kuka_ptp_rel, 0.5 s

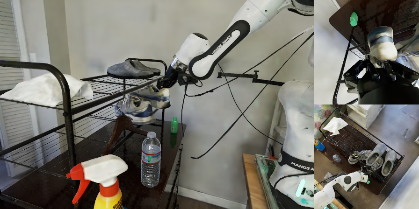R joints 24 -3 -44 -139 -21 174 23, 593 -185 250, 55 -20 -81, 37 93 2, 29. Camera 293 682 443, 33 -90 -28, -93 -35 5

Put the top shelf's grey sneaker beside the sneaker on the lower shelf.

PTP_REL {A1 0.98, A2 2.05, A3 -0.54, A4 0.14, A5 4.06, A6 0.80, A7 -2.92}
GRIP(0.2)
